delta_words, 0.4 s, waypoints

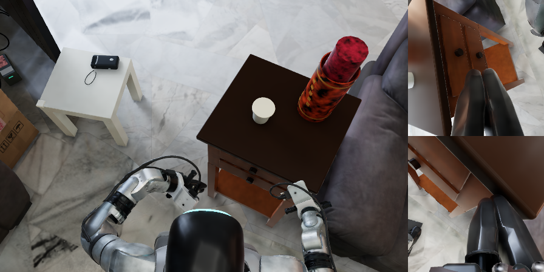R 300 1049 268, 11 68 72, 86 -43 27, 0. L -3 994 270, 74 66 8, -52 65 -55, 0. Camera 1780, 0 92 40, 100 0 0

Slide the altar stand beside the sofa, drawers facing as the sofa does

R right 31 up 24 away 27 tipaway 6 cw 5 tipright 3 L right 0 tipaway 0
